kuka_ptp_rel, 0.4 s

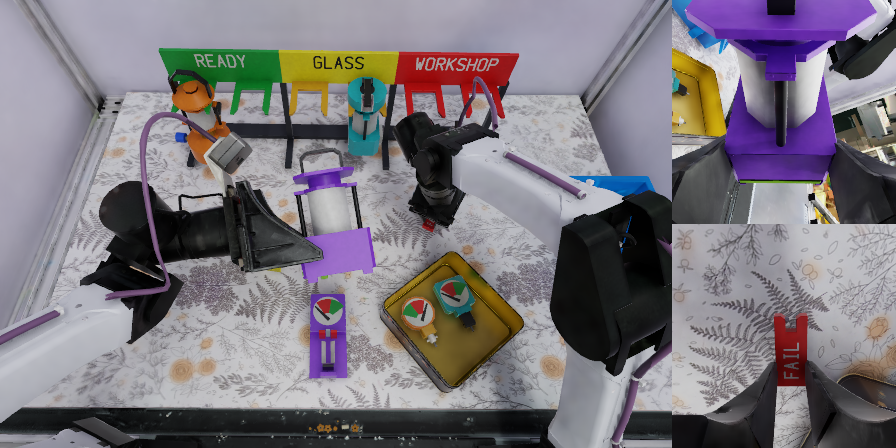R joints 23 120 92 -51 23 51, 406 -173 57, 34 -28 -90, -51 -86 7, 21. L joints -23 78 36 48 58 -68, 239 36 265, 17 -98 6, -47 -3 88, 68. Camera 14 7 708, 50 0 -87, 1 -100 1

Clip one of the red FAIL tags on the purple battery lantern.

R: PTP_REL {A1 0.44, A2 -5.37, A3 -1.41, A4 -2.71, A5 -6.42, A6 -14.46}
R: GRIP(0.0)
L: PTP_REL {A1 -1.75, A2 0.46, A3 -1.35, A4 -1.11, A5 -0.12, A6 18.38}
L: GRIP(26.4)
